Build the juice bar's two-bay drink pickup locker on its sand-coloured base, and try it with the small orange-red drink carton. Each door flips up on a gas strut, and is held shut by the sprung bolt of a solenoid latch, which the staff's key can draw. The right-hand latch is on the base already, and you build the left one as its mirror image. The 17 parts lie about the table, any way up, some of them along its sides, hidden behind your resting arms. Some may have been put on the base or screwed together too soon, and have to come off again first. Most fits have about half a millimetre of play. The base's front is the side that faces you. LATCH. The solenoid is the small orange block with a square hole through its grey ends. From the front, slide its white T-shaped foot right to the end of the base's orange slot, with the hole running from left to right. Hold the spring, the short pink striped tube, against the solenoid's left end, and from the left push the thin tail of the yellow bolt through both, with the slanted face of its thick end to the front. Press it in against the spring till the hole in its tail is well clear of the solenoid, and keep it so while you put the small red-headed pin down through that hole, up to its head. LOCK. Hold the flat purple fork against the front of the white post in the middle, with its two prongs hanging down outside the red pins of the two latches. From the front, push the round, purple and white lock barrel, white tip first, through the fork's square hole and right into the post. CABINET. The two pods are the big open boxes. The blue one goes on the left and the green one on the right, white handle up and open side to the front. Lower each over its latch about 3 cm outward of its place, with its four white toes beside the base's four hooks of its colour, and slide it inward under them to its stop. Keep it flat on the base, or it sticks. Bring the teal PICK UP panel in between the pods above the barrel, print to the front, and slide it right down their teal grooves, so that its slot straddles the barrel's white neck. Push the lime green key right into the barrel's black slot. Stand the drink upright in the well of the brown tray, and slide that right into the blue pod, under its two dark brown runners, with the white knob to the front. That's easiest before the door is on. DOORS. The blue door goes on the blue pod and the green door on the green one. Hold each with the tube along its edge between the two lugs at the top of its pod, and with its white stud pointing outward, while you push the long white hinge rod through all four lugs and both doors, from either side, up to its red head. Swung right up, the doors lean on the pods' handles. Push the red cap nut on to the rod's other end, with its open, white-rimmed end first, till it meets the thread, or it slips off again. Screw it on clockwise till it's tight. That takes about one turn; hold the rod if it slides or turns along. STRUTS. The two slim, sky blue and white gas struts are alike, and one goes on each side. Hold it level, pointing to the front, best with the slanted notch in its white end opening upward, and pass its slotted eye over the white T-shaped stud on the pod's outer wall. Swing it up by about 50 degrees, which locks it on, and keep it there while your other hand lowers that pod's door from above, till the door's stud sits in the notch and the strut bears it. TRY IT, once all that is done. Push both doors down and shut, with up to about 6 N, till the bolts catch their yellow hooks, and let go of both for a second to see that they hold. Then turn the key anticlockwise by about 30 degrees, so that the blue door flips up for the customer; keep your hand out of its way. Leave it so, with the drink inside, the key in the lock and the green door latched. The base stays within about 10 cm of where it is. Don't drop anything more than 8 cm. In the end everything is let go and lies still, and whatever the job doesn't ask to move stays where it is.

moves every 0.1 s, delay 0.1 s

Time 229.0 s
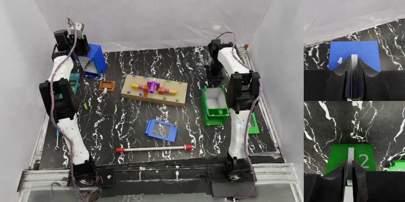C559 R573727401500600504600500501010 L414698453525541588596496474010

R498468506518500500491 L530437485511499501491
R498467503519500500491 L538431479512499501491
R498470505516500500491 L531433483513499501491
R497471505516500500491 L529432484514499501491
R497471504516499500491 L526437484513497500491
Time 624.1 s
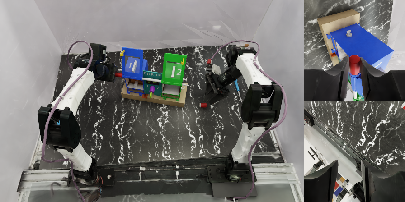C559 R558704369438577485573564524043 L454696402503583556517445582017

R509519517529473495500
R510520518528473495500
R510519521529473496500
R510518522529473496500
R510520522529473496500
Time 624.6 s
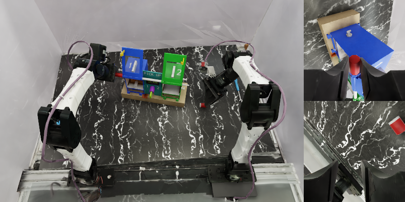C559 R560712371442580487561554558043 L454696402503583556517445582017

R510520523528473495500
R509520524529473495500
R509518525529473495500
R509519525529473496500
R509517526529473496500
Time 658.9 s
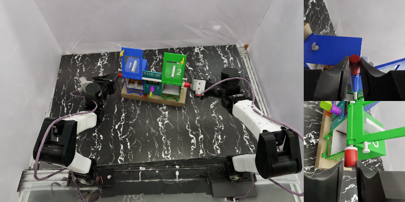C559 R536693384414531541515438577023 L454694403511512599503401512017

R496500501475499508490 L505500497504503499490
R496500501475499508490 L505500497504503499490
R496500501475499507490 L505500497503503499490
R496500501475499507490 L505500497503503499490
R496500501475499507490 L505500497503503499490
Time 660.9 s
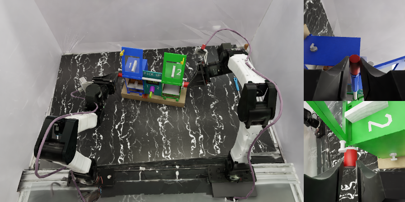C559 R536693385405531496518564574023 L454694403511510599503401510017

R497501501492500507490 L505500497503503499490
R497501501498500505490 L505500497503503499490
R497500502500499505490 L504501497503503499490
R497500502500499505490 L505501497503503499490
R497500502500500505490 L505501497503503499490
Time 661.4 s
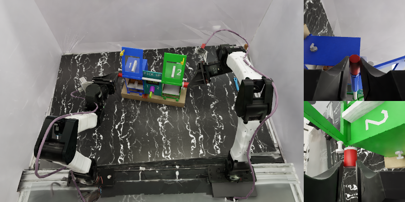C559 R536694385405529494517570569023 L454694403511510599503401510017

R497500502500500505490 L504500497503503499490
R497500502501500505490 L504501497503503499490
R497500502501500505490 L504501497503503499490
R497500502501500504490 L504501497503503499490
R497500502501500504490 L504500497503503499490
R497500502501500504490 L504501497503503499490
R497500502501500504490 L504501497503503499490
R500500501501500504490 L504501497503503499490
R503500500500500504490 L505500497503503499490
R503500500500500504490 L504501497503503499490
R506500500 L504500497503503499490
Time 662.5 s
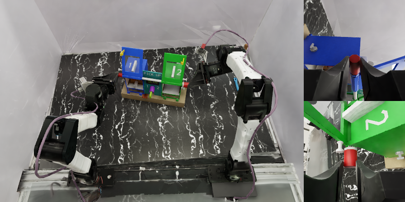C559 R536694385404528493516570570023 L454694403511510599503401510017

R508500499499500501490 L504501497503503499490
R508500499 L504500497503503499490
R506500498 L504500497503503499490
R506500498 L504501497503502499490
R506500498 L504500497503502499490
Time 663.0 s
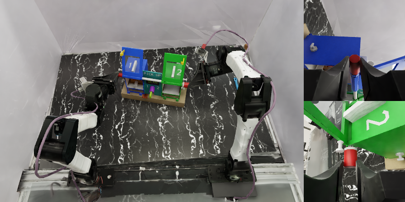C559 R536694385404526492513569571023 L454694403511510599503401510017

R506500498 L504500497503502499490
R506500498497502500490 L504500497503502499490
R505500498497502500490 L503500497503502499490
R505500499498502500490 L503500497503502499490
R504500498 L503501497503502499490
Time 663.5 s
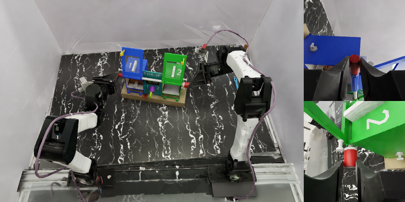C559 R537694385404526492513570571023 L455694403511510599503401510017

R503500498 L503500497503502499490
R503500498 L503500497503502499490
R503500499 L503500497503502499490
R502500499 L503501497503502499490
R502500499 L503500497503502499490
R502500499 L503501497503502499490
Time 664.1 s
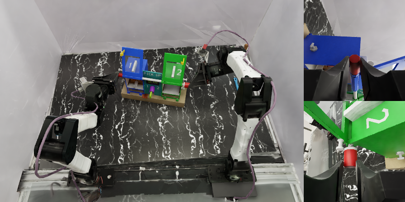C559 R537694385403525493513570570023 L455694403511510599503401510017

R502500499 L503501497503502499490
R502500499 L503500497503502499490
R502500499 L503500497503502499490
R502500499 L503500497503502499490
R502500499 L503500497503502499490
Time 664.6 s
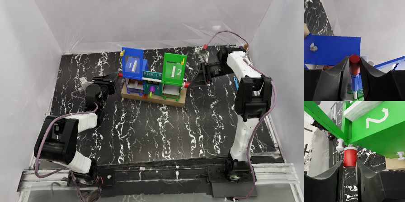C559 R537694385403525493513571569023 L455694403511510599503401510017

R502500499 L503500497503502499490
L503500497503502499490
L503501497503502499490
L503500497503502499490
R504500500 L503500497503502499490
R507500499 L503500497503502499490
R507500499 L503500497503502499490
R506500499 L503500497503502499490
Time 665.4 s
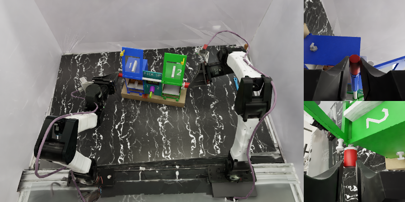C559 R537694385403524493513570570023 L455694403512510599503401510017

R506500499 L503501497503502499490
R506500499 L503500497503502499490
R506500499 L503500497503502499490
R506500499 L503500497503502499490
R506500499 L503500497503502499490
R506500499 L503500497503502499490
R506500499 L503500497503502499490
R506500499 L503500497503502499490
R506500499 L503500497503502499490
R506500499 L503500497503502499490
R506500499 L503500497503502499490
R503500499 L503500497503502499490
R499500500 L503500497503502499490
R497500500 L503500497503502499490
R495500501 L503500497503502499490
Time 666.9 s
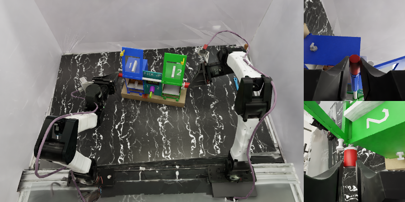C559 R537694385403525493513570570023 L455694403512510599503401510017

R495500501500500498516 L503500497503502499490
R495500501500500498516 L503500497503502499490
R495500500501499499515 L503500497503502499490
R491497499 L503500497503502499490
R488494498502497503500 L503500497503502499490
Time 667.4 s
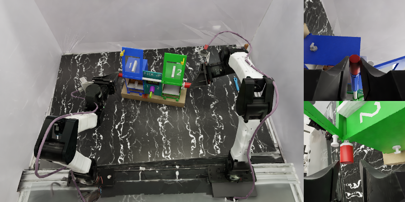C559 R539695385404529495518571568038 L455694403512510599503401510017

R487493498502497503500 L503500497503502499490
R488493498502497504500 L503500497503502499490
R490493499502498503500 L503500497503502499490
R491494499501498503500 L503500497503502499490
R494494500501499503500 L503500497503502499490
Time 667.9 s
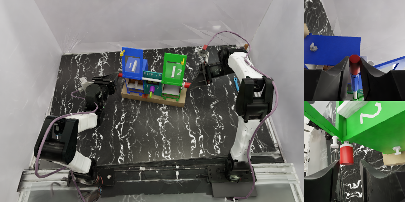C559 R538695385405529494518571568038 L455694403512510599503401510017

R497495500501499503500 L503500497503502499490
R506496500 L503500497503502499490
R513497499500501501500 L503500497503502499490
R519498498 L503500497503502499490
R521502497 L503500497503502499490
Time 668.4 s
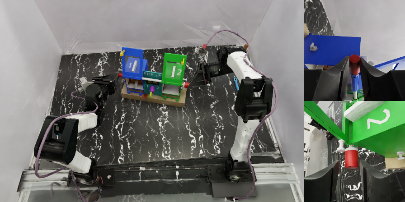C559 R537693384404527493514570570038 L455694403512510599503401510017

R520503499 L503500497503502499490
R514505500 L503500497503502499490
R508508500 L503500497503502499490
R506510501504500499500 L503500497503502499490
R506511502512501498500 L503500497503502499490
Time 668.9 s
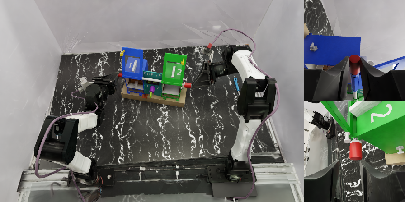C559 R541691383404526495515568572038 L455694403512510599503401510017

R505510502518502497500 L503500497503502499490
R505506502524503497500 L503500497503502499490
R505499505529503497500 L503500497503502499490
R504498507530503496500 L503500497503502499490
R504502509529503496500 L503500497503502499490
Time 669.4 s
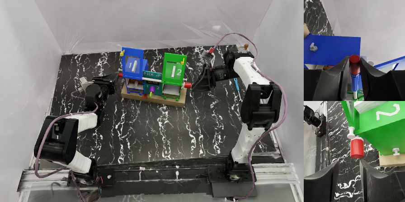C559 R541692381404527501515552584038 L455694403512510599503401510017

R504505510528504496500 L503500497503502499490
R505506510528504496500 L503500497503502499490
R505505511529504496500 L503500497503502499490
R505503512529503496500 L503500497503502499490
R505503513530504496500 L503500497503502499490
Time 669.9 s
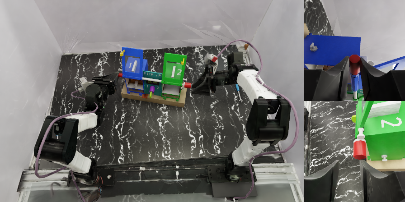C559 R541692380404525511517522596038 L455694403512510599503401510017

R505504513529504496500 L503500497503502499490
R505504512529504496500 L503500497503502499490
R505502513530503496500 L503500497503502499490
R505501513530503496500 L503500497503502499490
R505501512530503495500 L503500497503502499490
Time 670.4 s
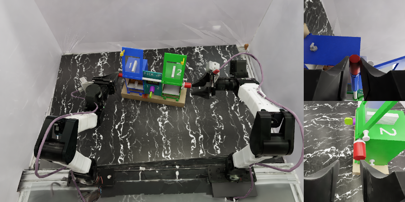C559 R541693380404520519517488598038 L455694403512510599503401510017

R505501512531503495500 L503500497503502499490
R505500512532503495500 L503500497503502499490
R505500512532503496500 L503500497503502499490
R506500512532503496500 L503500497503502499490
R507499512533503496500 L503500497503502499490
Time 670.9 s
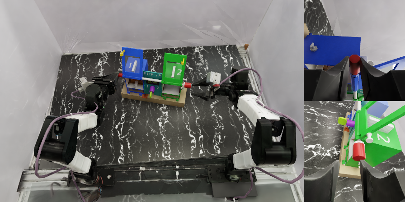C559 R541694379404515523516461591038 L455694403512510599503401510017

R506497511533502496500 L503500497503502499490
R506496510534502496500 L503500497503502499490
R506495509534501496500 L503500497503502499490
R506495508533501496500 L503500497503502499490
R507496508533501496500 L503500497503502499490
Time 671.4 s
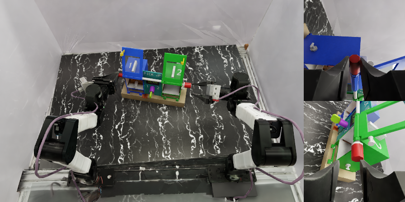C559 R540694380403508525512430571038 L455694403512510599503401510017

R507499508531501496500 L503500497503502499490
R507503508530501496500 L503500497503502499490
R506503508530501496500 L503500497503502499490
R506502507530501495500 L503500497503502499490
R507502507530501495500 L503500497503502499490
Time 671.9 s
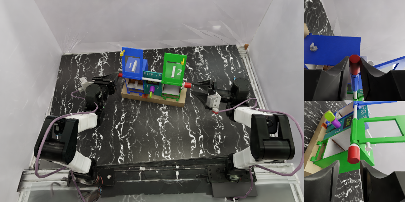C559 R540694380402503522507412547038 L455694403512510599503401510017

R507501507530502495500 L503500497503502499490
R507504506529502495500 L503500497503502499490
R507505506529502495500 L503500497503502499490
R507504505529502495500 L503500497503502499490
R507503506522503497500 L503500497503502499490
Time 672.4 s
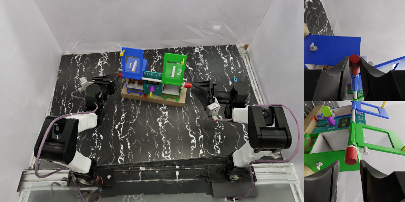C559 R540693380401501517501401512038 L455694403512510599503401510017

R507503505514504498500 L503500497503502499490
R507503505507505499500 L503500497503502499490
R507504506503506500500 L503500497503502499490
R507505507501506500500 L503500497503502499490
R507505507500507500500 L503500497503502499490
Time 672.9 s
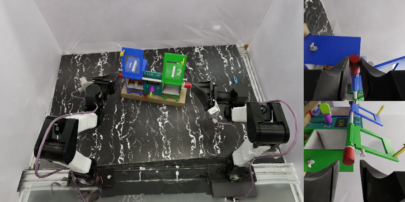C559 R540693380401500514500400500038 L455694403512510599503401510017

R506506506499506501500 L503500497503502499490
R505505506499505501500 L503500497503502499490
R503504505499504501500 L503500497503502499490
R502501504498502501500 L503500497503502499490
R501499502 L503500497503502499490
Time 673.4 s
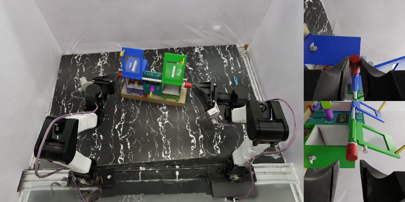C559 R542695381402500519500400498038 L455694403512510599503401510017

L503500497503502499490
L503500497503502499490
L503500497503502499490
L503500497503502499490
L503500497503502499490
